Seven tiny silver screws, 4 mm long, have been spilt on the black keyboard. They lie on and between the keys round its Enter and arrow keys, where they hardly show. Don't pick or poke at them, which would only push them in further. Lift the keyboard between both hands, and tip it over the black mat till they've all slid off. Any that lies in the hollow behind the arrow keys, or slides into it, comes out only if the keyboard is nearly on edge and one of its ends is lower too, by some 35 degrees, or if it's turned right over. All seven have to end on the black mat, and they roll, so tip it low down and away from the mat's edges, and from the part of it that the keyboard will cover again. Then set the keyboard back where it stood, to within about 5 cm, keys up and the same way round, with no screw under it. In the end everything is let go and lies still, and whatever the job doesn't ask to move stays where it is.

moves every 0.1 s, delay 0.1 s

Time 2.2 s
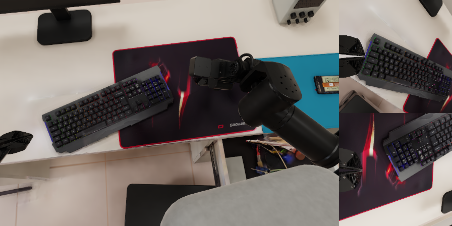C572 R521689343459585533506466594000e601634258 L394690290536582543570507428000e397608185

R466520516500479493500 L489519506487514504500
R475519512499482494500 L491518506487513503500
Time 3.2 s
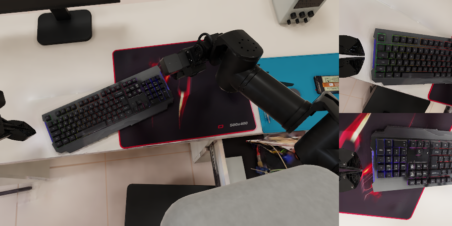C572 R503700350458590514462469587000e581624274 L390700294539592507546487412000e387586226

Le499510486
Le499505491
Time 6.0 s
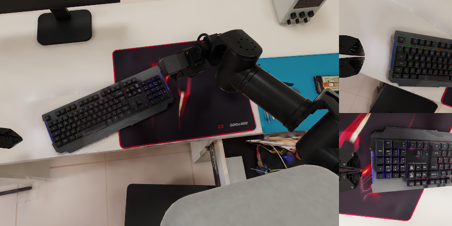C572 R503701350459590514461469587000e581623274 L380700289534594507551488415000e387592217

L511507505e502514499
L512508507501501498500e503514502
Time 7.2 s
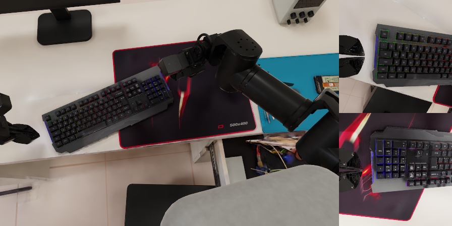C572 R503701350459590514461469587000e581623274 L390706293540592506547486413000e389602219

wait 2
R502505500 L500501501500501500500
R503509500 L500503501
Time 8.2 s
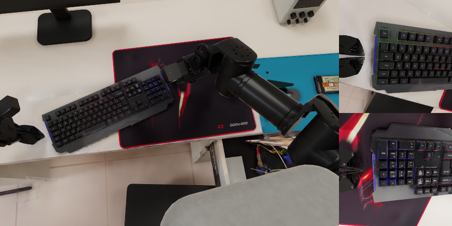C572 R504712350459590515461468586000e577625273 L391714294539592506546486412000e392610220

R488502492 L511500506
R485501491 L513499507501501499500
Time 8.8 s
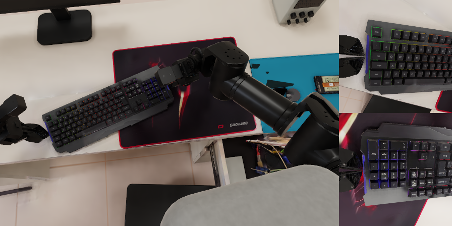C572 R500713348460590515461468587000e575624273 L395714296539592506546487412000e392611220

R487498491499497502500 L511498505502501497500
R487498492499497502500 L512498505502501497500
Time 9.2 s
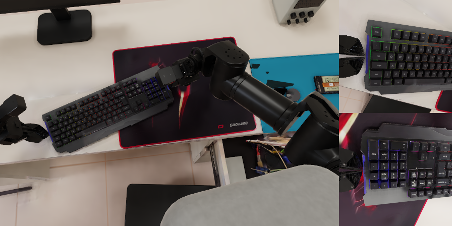C572 R500713348460590515461468586000e575624274 L395714296539592507546487412000e392611220

R487498491499498502500 L511498505502501497500
R487498491499497502500 L511498505502501498500
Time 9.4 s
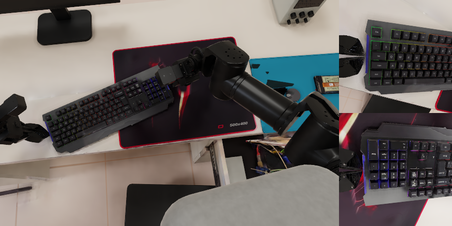C572 R500713348460590515461468587000e575624274 L395714296540592506546486412000e393611220

R487498491499497502500 L511498505
R487498491499497502500 L511498505502501497500
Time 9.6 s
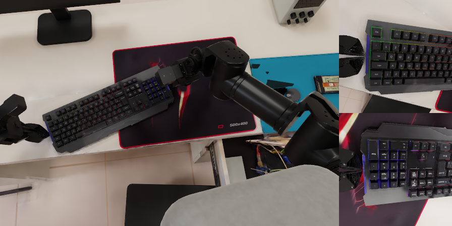C572 R500713348460590515461468587000e575624274 L395714296539592506546486412000e393611220

R486498491499498502500 L511498505502501497500
R486498491499498502500 L511498505501501497500
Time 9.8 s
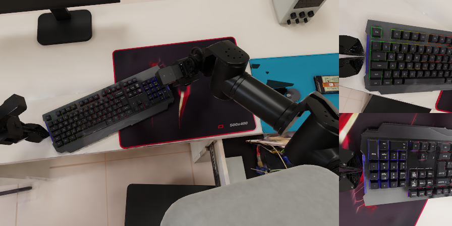C572 R500713348460590515461468586000e575624274 L395714296539592506546487412000e393611220

R486498491499497502500 L510498505
R486498491499497502500 L510497505502501498500
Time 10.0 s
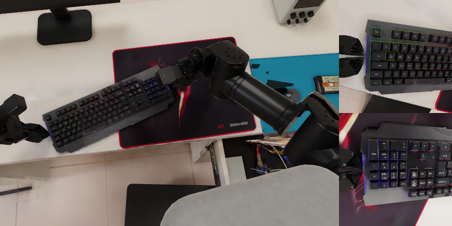C572 R500713349460590515461468587000e575624274 L395715296540592506546486412000e393611220

R486498491499498502500 L510498505502501498500
R486498491499498502500 L510498505502501497500
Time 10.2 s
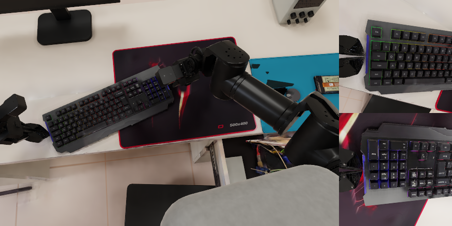C572 R500713349460590515461468586000e575624274 L395715296539592506546487412000e393611220

R486498491499497502500 L510497505501501497500
R480493488499496503500 L514493507502501497500
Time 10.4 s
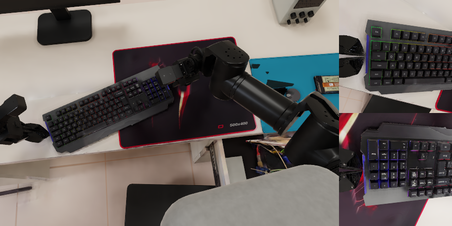C572 R500713349460590515461468587000e575624274 L395715296540592506545486412000e393611220

R475488486499496504500 L518490509503501496500
R476482487499496504500 L518483510503502496500
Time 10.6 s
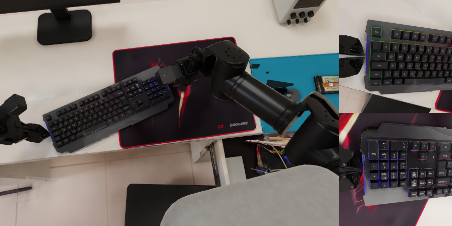C572 R500713349460590515461469587000e575624274 L395714296539592506546486412000e393611220

R477477487499496504500 L517479511503502496500
R486475491499497505500 L525477518503504496500
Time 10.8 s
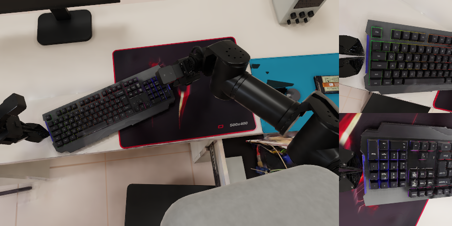C572 R501711348461591515461469587000e577624274 L396712296540592506546486412000e392609220

R495474494499498506500 L532478523502505497500
R508480499499500506500 L544482533503507496500
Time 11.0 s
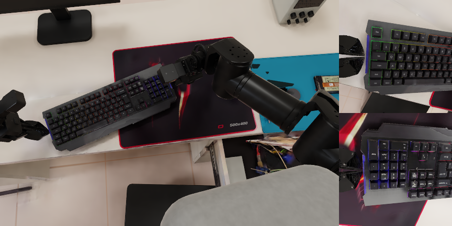C572 R504708348461591515462469587000e581623274 L398709298540592505545486412000e391608221

R516485502499501505500 L550488539503508496500
R527490504499503505500 L560493545502508496500
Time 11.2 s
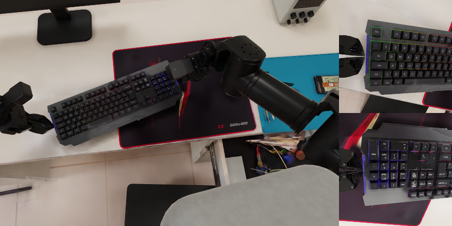C572 R511706350461591516464469588000e586623273 L403707303539592504541486410000e393611224

R531491506499504505500 L564493549503509496500
R536493509500504505500 L569492553503510495500
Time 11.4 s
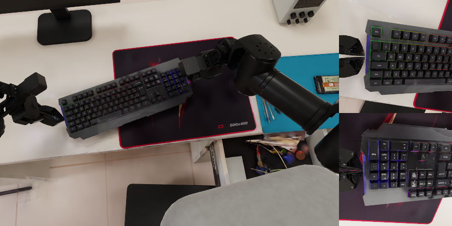C572 R521706353462591518469469590000e592623272 L412707310539592502537486408000e397616229

R535492509500504505500 L569493553502510496500
R536492510500505505500 L572492554503510496500
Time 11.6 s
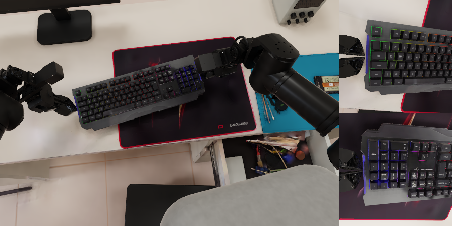C572 R534706355463591520473469591000e599622271 L422707319539592500532486406000e402621237

R535491511501505506500 L572492552503510496500
R531492511502504506500 L570493548503510496500
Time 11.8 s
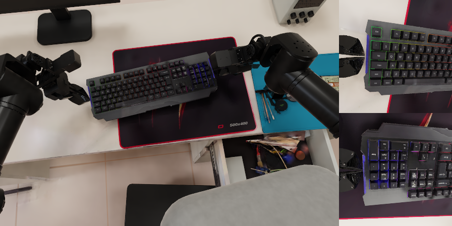C572 R546706358464590522479469593000e604621269 L432707329539592499527487405000e409624246

R529494511503504506500 L568493545504510497500
R520496509503503506500e507505492 L561495539504508497500
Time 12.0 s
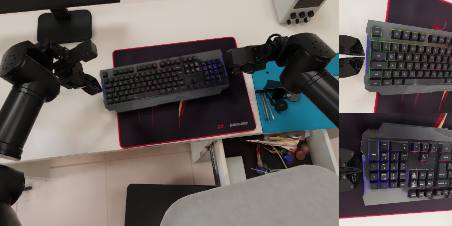C572 R557707361464590526484467593000e608621267 L442707337538592498522488403000e417626255

R514497507503502505500e503506494 L556496534504508497500
R500497504502500506500 L544497524503506497500
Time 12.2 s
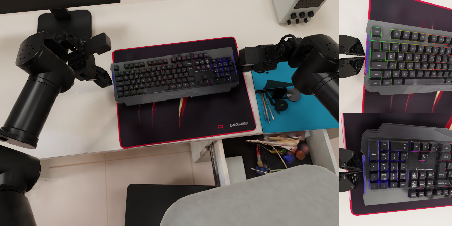C572 R566707363465589529488465593000e611621265 L450708344538593498519490402000e423626261

R493495504502499505500 L538496518502505496500
R482493502501498505500 L528495510502504496500
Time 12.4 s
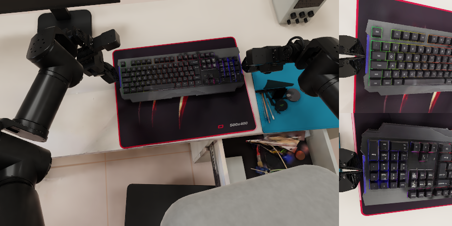C572 R570708363465589530490465593000e611622264 L454708347538593498517491402000e427625264

R476491501501497505500 L523493506502503496500
R473491500501496505500 L520493504502503497500
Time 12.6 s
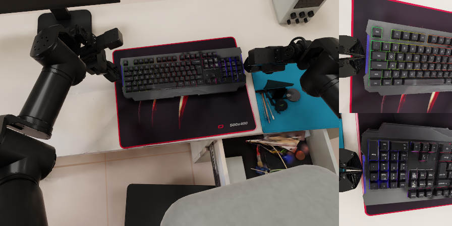C572 R573709364466589531491464593000e612622264 L456708348538593498516492402000e429625266

R472490500501496505500 L519493503501503497500
R472490500501496505500 L519493503501503496500
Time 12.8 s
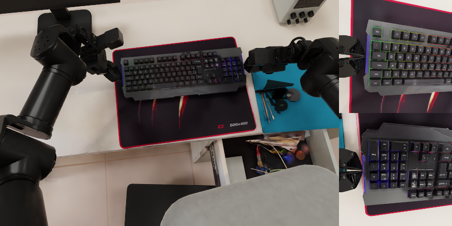C572 R573709364466589531491465593000e612622264 L456708349538593498516492402000e429625266

R472490500501496505500 L518493503501503496500
R472490500502496505500 L518493503501502496500
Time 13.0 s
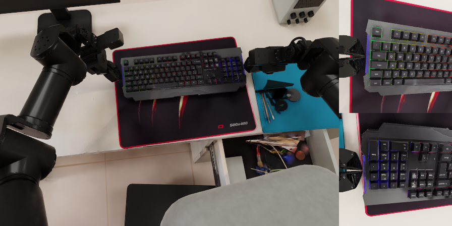C572 R573709364466589530491465593000e612622264 L456708348538593498516492402000e429625266

R472490501502496505500 L519493504501502497500
R472490500501496505500 L519493504501503497500
